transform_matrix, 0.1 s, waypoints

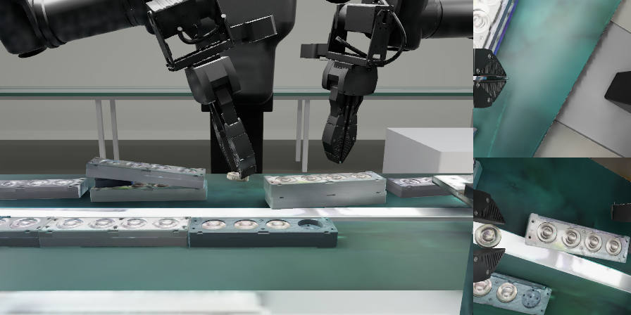R 316 6 76, -10 31 -94, 94 34 1, 34. L 204 187 69, -10 -8 -99, -49 87 -3, 4. Camera 929 -3 241, -97 0 -24, 0 100 0
right matrix: -0.327 0.939 -0.103 0.316 0.886 0.342 0.313 0.006 0.329 0.011 -0.944 0.076; gripper: 0.034
left matrix: -0.864 -0.494 -0.096 0.204 -0.488 0.869 -0.084 0.187 0.125 -0.025 -0.992 0.069; gripper: 0.004

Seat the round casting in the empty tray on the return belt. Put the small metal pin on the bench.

right matrix: -0.483 0.869 -0.105 0.390 0.826 0.493 0.275 0.093 0.291 0.046 -0.956 0.063; gripper: 0.000
left matrix: -0.639 -0.758 -0.132 0.187 -0.741 0.652 -0.160 0.184 0.208 -0.004 -0.978 0.028; gripper: 0.000
